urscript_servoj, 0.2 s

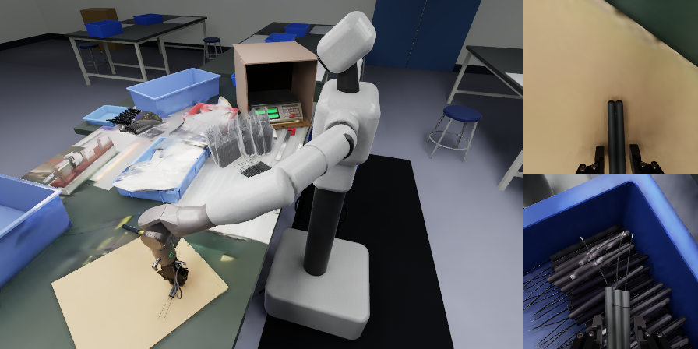R joints 44 94 -132 -74 29 -49 10, 65 -497 -94, 24 48 -84, 90 -44 0, 33. L joints -94 66 128 -57 -19 -11 -62, 413 556 17, 0 -5 -100, -100 -8 0, 26. Camera 17 951 818, 22 -76 -61, -96 -28 0
servoj([0.7697, 1.6422, -2.3043, -1.2862, 0.5027, -0.8628, 0.1786]) # right
rq_move(135) # right
servoj([-1.6376, 1.1441, 2.2405, -0.9991, -0.3398, -0.1845, -1.0852]) # left
rq_move(161) # left

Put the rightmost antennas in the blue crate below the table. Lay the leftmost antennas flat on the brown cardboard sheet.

servoj([0.7711, 1.6457, -2.3009, -1.2867, 0.5106, -0.8561, 0.1941]) # right
rq_move(113) # right
servoj([-1.6366, 1.1433, 2.2405, -0.9984, -0.3398, -0.1860, -1.0857]) # left
rq_move(160) # left
